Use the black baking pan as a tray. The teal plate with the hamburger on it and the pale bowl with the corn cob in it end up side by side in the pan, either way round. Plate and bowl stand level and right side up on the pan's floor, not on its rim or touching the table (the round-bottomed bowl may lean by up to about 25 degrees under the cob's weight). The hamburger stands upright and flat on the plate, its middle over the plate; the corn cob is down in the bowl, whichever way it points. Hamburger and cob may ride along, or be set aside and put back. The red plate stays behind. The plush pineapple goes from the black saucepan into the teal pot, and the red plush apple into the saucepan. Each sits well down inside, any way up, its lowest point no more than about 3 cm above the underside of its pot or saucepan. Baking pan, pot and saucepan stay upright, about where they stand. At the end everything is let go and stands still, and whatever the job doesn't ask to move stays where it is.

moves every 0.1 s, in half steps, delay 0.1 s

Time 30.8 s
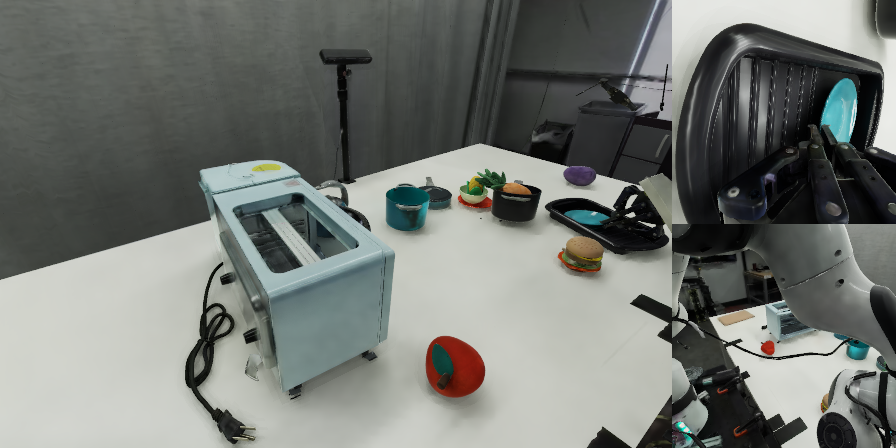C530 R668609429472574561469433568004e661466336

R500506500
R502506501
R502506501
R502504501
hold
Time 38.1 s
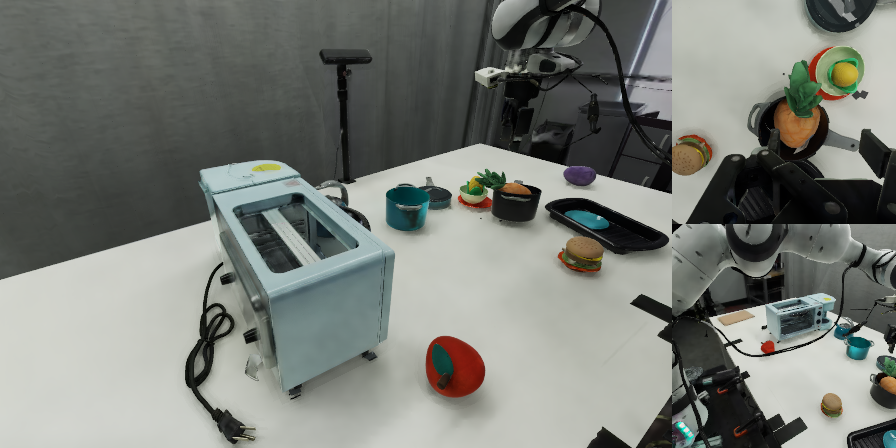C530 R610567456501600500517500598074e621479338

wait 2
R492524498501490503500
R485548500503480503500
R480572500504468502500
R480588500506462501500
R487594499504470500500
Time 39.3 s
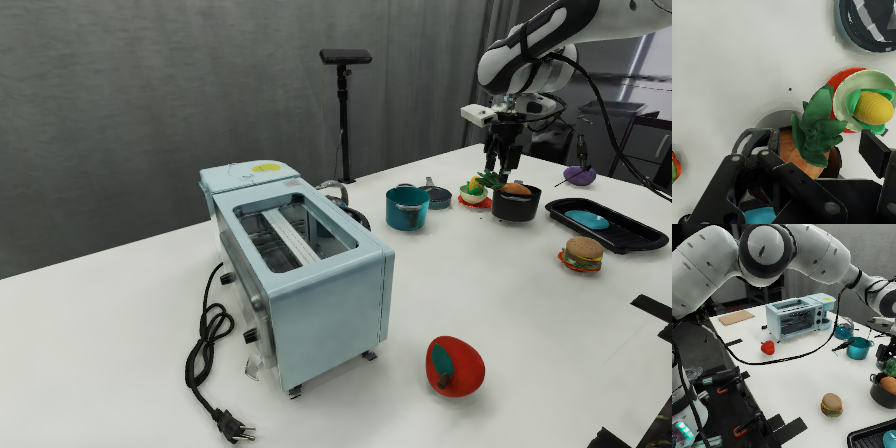C530 R605589455500600499499501600074e619487341

R502496496500496500460
R501492498502496501460
R502492496502496501460
R502494496500496500460
R502494496500496500460
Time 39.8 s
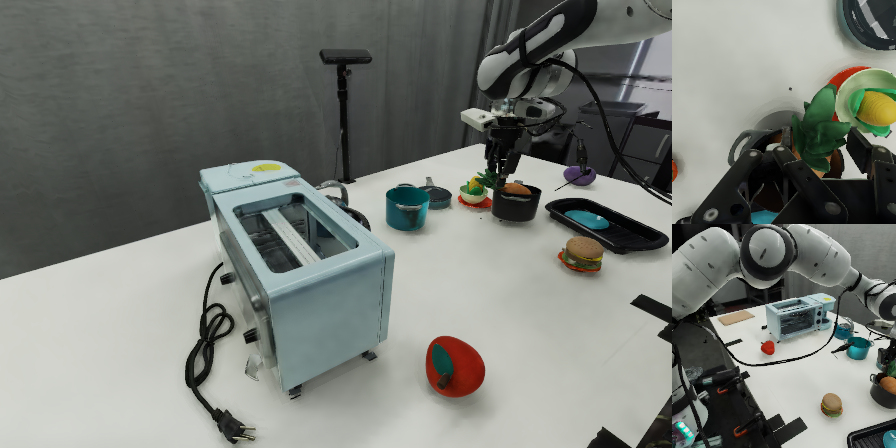C530 R606591455500600499499501600049e619488342

R502494496500496500460
R502494496500496500463
R503494495500496500468
R503496495500498500469
R503496495500500500469
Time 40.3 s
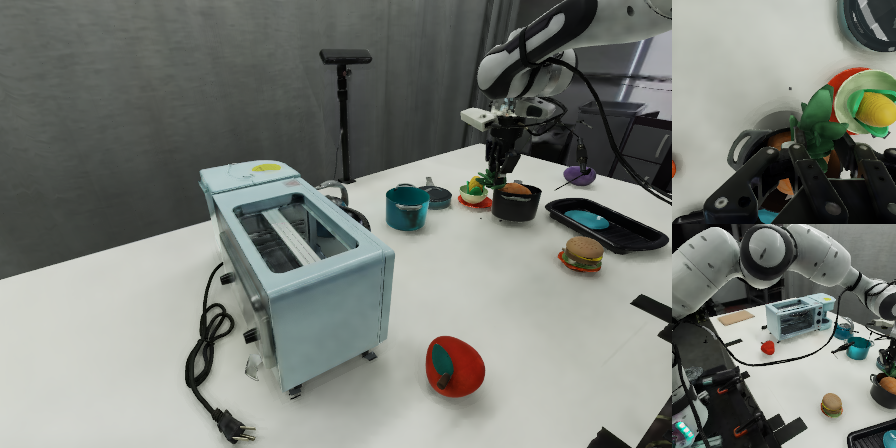C530 R606590455500600499497501600031e619488342

R503498495
R501498494
R499500493
R498500495
R504480486497500501490
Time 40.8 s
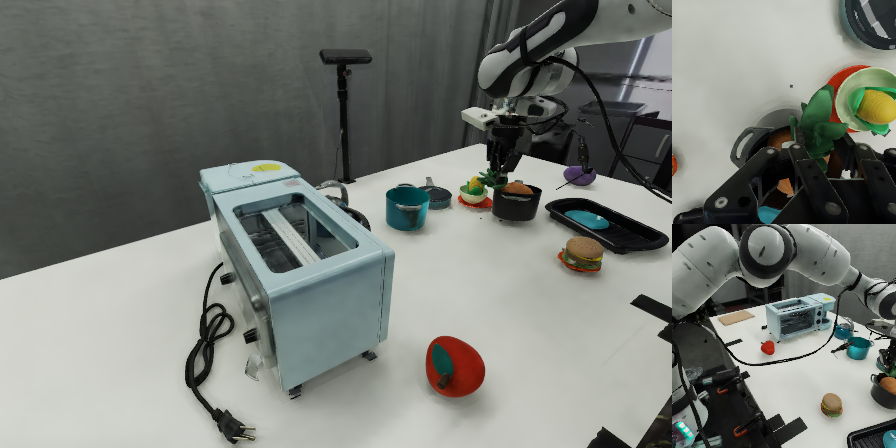C530 R606590455501600499497501600031e619486341

R513460477496500500490
R512438484
R506422492
R502412501499500497490
R501410507
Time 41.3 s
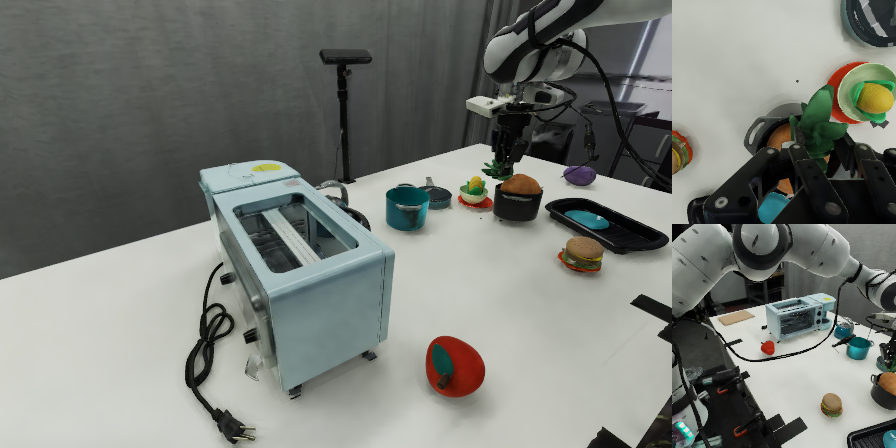C530 R607581453500600498497502600031e620482339

R500414509502500496490
R500418513
R500430513503500497490
R500440513
R503464512
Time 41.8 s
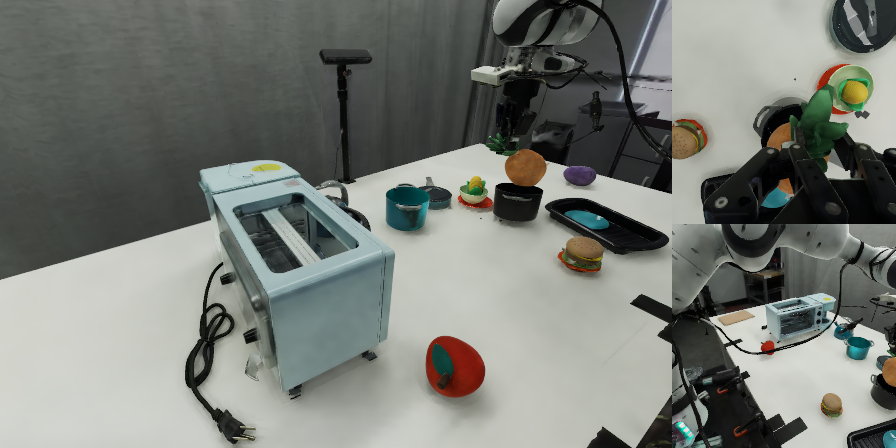C530 R606564453498600499496501600031e621475336

R504482511
R506494511501502494490
R506500511501502494490
R506500511501502494490
R506500511501502494490
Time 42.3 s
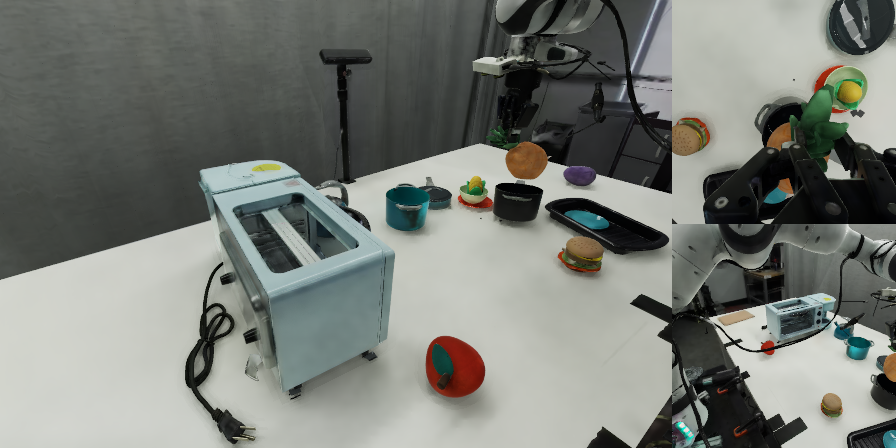C530 R607562453498600499496501600030e622474336

R503500512
R501502512
R499506511
R500508509
R499506506
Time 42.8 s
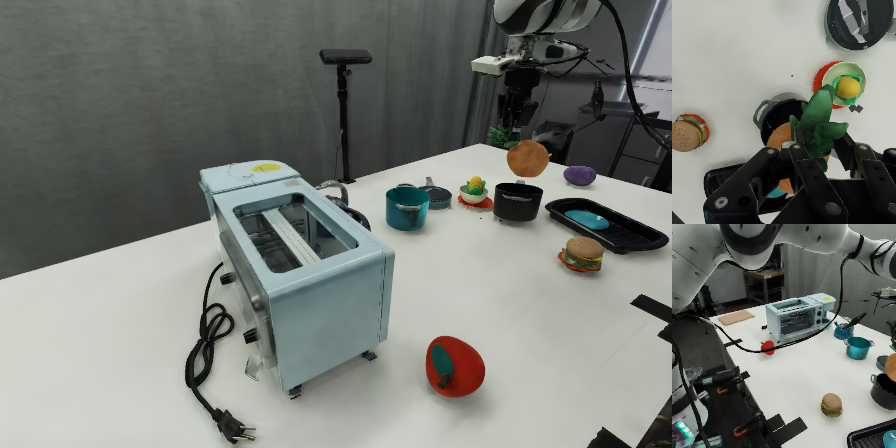C530 R607561454501600499497501600030e622475336

R501504503
hold
hold
R496496498
R497496497
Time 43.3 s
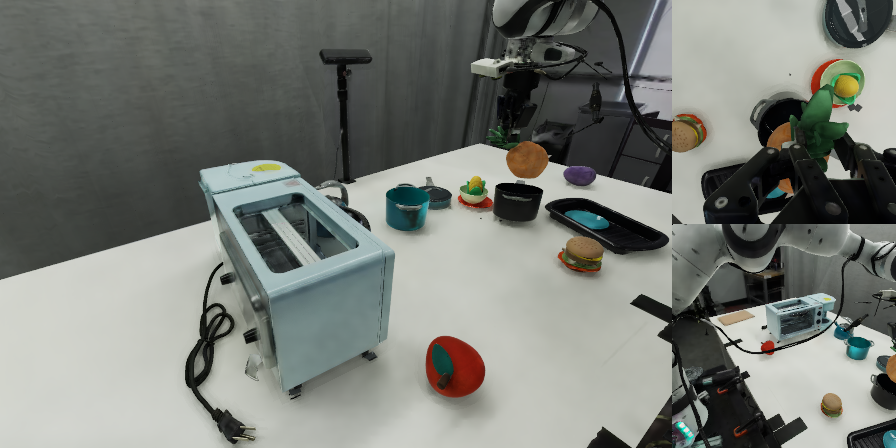C530 R607562455501600500497501600030e622476337

R497498497
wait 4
R482498492500488500490
R465498486500474500490
R443498480500460500490
R431496477500450500490
R426496474502446501490
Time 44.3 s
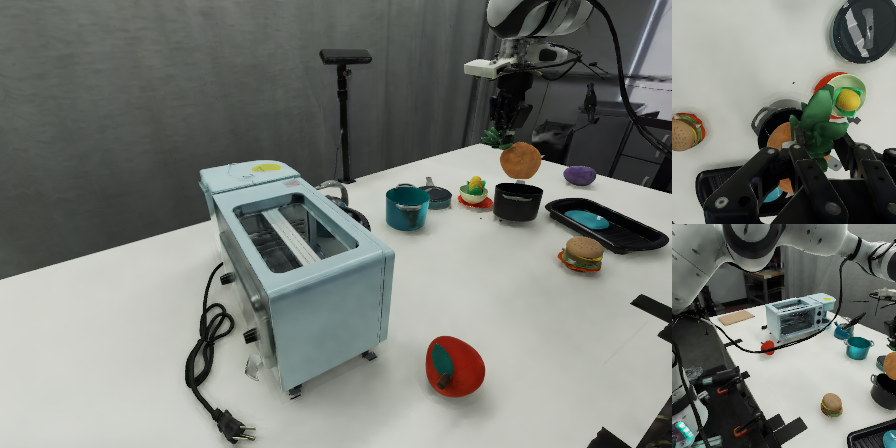C530 R602562453501600499486501599030e621476337

R426496474502444501490
R428496475502444501490
R430496476502444501490
R429498478503442499490
R428498480503442499490
